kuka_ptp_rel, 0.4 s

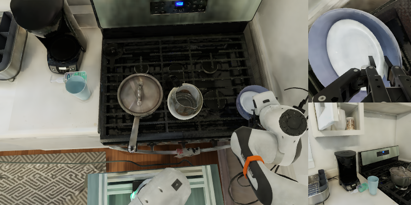R joints 44 -41 -108 -138 -69 156 -71, 321 -446 126, 33 -19 -93, -80 46 -38, 18. Camera 102 -12 971, 32 -1 -95, -3 -100 0

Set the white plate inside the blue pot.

PTP_REL {A1 -9.34, A2 0.51, A3 9.70, A4 -3.02, A5 5.16, A6 -3.33, A7 -4.21}
GRIP(18.2)
